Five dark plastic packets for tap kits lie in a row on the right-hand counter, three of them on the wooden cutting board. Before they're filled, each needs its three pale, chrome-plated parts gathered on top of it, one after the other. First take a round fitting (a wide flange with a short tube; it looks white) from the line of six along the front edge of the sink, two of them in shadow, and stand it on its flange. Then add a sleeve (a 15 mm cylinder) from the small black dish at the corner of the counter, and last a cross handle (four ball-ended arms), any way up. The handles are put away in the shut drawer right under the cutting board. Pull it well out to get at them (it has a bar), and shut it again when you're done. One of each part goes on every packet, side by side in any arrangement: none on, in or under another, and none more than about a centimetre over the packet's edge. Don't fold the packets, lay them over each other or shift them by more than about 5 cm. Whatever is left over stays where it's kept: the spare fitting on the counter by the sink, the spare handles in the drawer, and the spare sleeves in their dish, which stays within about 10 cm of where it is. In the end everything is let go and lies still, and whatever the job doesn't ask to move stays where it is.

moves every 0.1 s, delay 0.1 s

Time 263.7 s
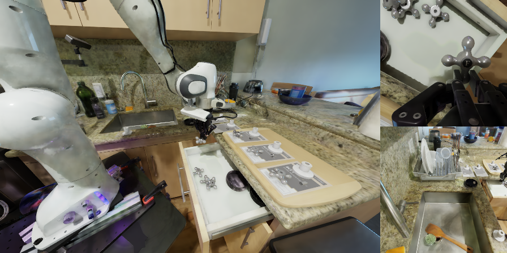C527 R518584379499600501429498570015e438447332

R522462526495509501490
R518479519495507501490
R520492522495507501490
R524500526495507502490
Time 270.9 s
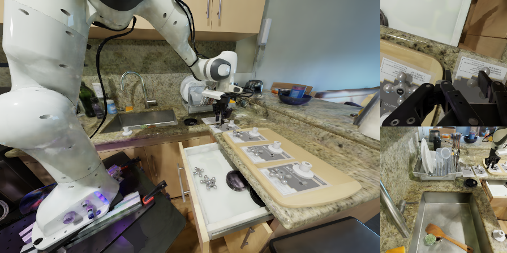C527 R543575400496600495453502588040e453459347

R464494449503498498500
R464494449503498498500
R465495450503498498500
R465498451503498498500
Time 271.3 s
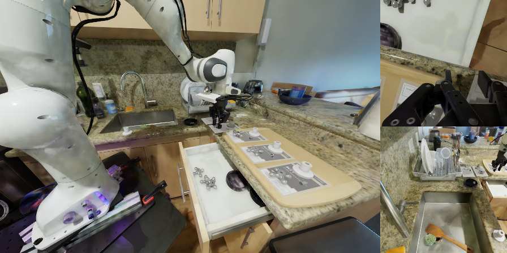C527 R536575389496600495455502589040e447453340

R466502452503498498500
R468509454503498497500
R469515456503498497500
R471523460503498497500
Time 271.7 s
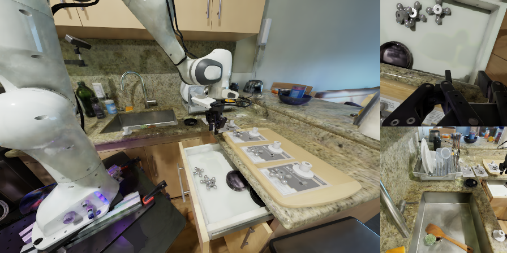C527 R529577374497600496456502590040e440448333

R474529464503498497500
R477532468502499497500
R479535471502499498500
R482535473502499498500
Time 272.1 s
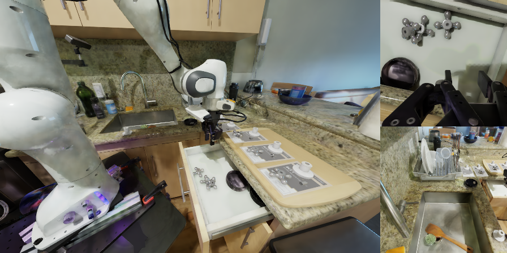C527 R523585366498600497458502591040e439447330

R485535476502498498500
R489529481502498498500
R492526487502498498500
R494522491503499498500
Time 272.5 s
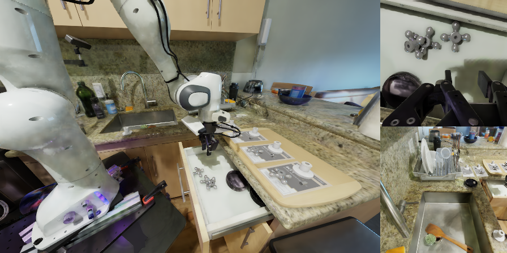C527 R519596358499600496458503591040e442448331

R495519494503499499500
R496516495503499499500
R497513496503498499500
R497511497503498499500
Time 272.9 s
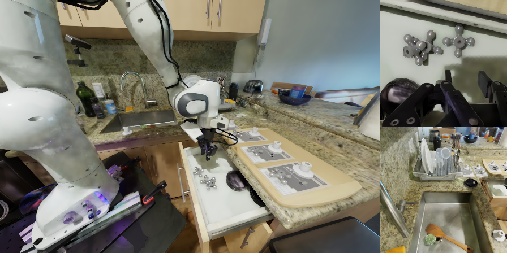C527 R518601357499600496458503591040e445450333

R497511498503498499500
R496511498503499499500
R496511499503499499500
R496509499503499499500
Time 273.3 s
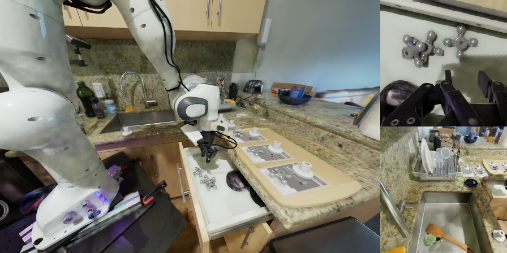C527 R518604356500600496458503591040e447451334

R497506499502498499500
R497503499502498499500
R497501499503498499500
R498500500503498499500
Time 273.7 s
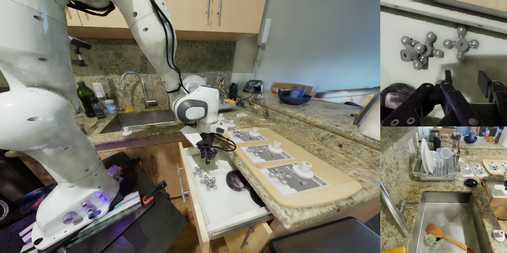C527 R518606356499600496458503591040e448452335

R498500500503498499500
R497500499
R497500499
R497499499
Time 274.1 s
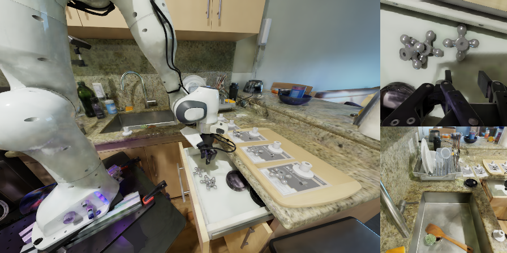C527 R518606356500600498457502590040e448452335

R498498500
R499497501
R499497501
R499497501
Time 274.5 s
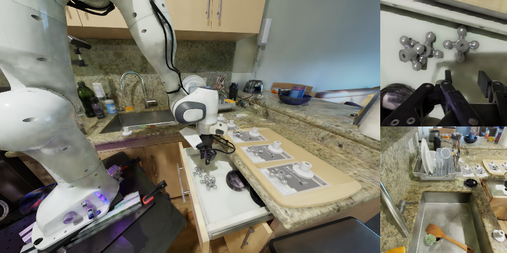C527 R517607356500600499457501590040e448452334

R499497500
R499498500
hold
hold
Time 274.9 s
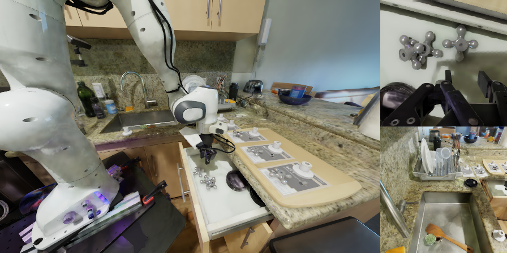C527 R517606356501600499457501590040e448452334

hold
hold
R496510497500501501489
R491519495500501501489
R491528495500501501493
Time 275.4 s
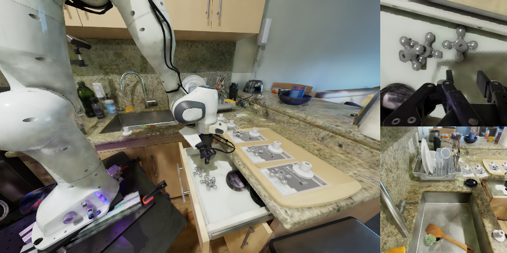C527 R516606356500600499457501590033e448452334

R495532496
R499532497
R503525498
R504522499
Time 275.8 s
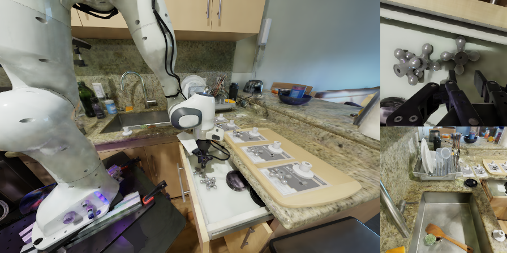C527 R513612354499600499458500591030e451454336

R506519500
R507518501
R507518502
R508518502
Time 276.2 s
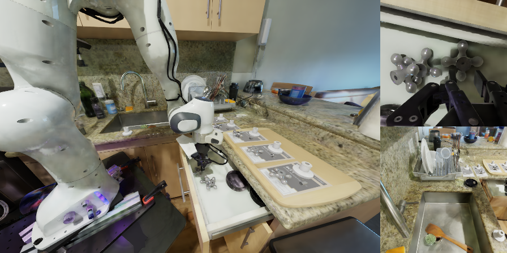C527 R512616354499600499458500591030e453456337

R508516502
R509516502
R509516502
R508514502
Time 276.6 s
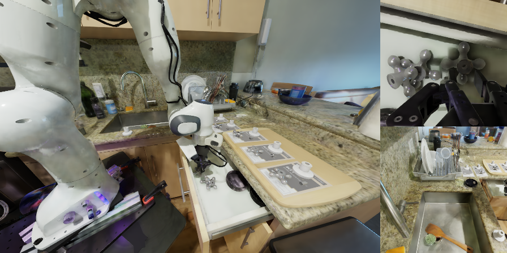C527 R512618354499600499458500591030e456457338

R508512503
R508510503
R508509503
R508508502
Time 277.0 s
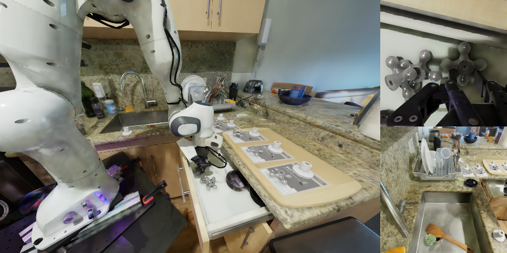C527 R512620354499600499458501591030e457458338

R507508502
R506508501500499499470
R504506501500499500470
R502504501500500500474
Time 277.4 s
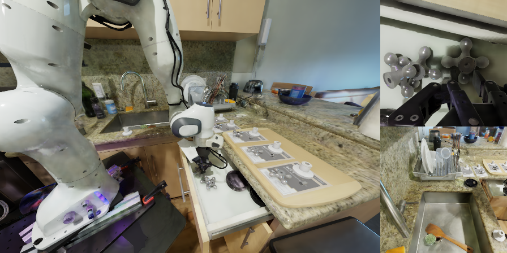C527 R514621354500600499458501591021e458459339

R501501501500500500483
R500500500500500500485
R500500500500500500485
R500500500500500500485
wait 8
R500493500
R500485500
R500470501
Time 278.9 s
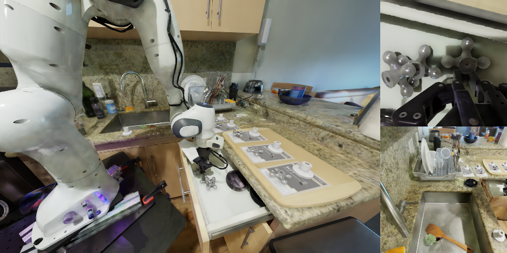C527 R514621354500600499457501590015e458460339

R499455501
R499438509500501501490
R499427518499503501490
R499421527499505502490
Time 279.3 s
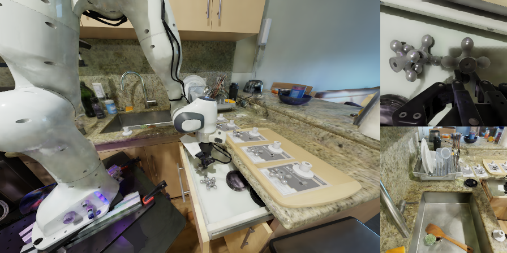C527 R517613356501600500457500590015e453456337

R498421532499506502490
R499423533499507502490
R500426531498507501490
R502431532497508501490
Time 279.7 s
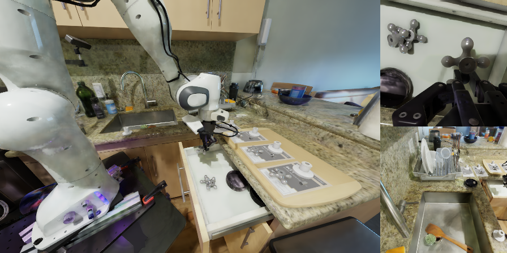C527 R520593367500600502461498592015e442448332

R503436533497508501490
R504452536497507502490
R505466538497506502490
R503481527496505501490
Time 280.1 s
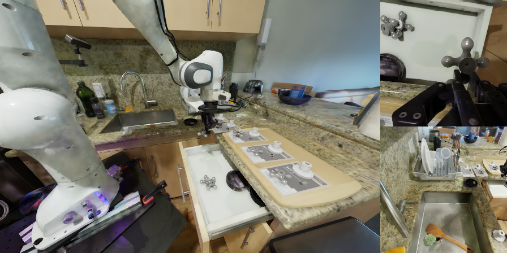C527 R522576379499600503466497594015e436446330

R504492529496505501490
R507498532496506502490
R509500537496506502490
R511500542496506502490
